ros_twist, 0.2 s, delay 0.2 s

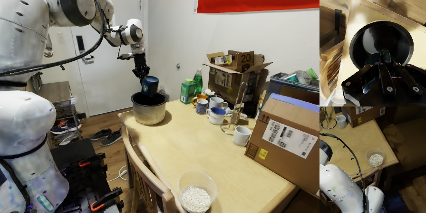R 579 357 248, 4 -20 -98, 96 27 -1, 14. Camera 123 -473 573, 51 72 -47, 82 -57 3

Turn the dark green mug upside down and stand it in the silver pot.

twist: {linear: {x: 0.004, y: 0.002, z: -0.203}, angular: {x: 0.05, y: -0.01, z: 0.01}}
gripper: {position: 0.000}
